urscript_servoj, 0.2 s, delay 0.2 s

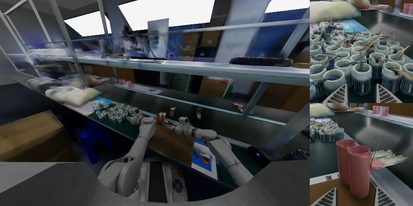R joints -94 -21 -1 -106 9 -21 36, 328 -101 47, 71 61 -35, 65 -76 0, 51. L joints 68 -19 7 -67 -1 7 58, 435 257 48, 68 64 -35, 69 -73 0, 37. Base. Camera -238 22 584, 87 -2 -50, -1 -100 1
servoj([-1.6464, -0.3664, -0.0254, -1.8449, 0.1495, -0.3662, 0.6353]) # right
rq_move(146) # right
servoj([1.1924, -0.3323, 0.1226, -1.1655, -0.0163, 0.1231, 1.0038]) # left
rq_move(177) # left
set_base([0.000, 0.000, 0.0000])

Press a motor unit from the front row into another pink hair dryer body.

servoj([-1.6446, -0.3661, -0.0254, -1.8443, 0.1493, -0.3661, 0.6333]) # right
rq_move(144) # right
servoj([1.1753, -0.3304, 0.1165, -1.1002, -0.0204, 0.0722, 1.0038]) # left
rq_move(175) # left
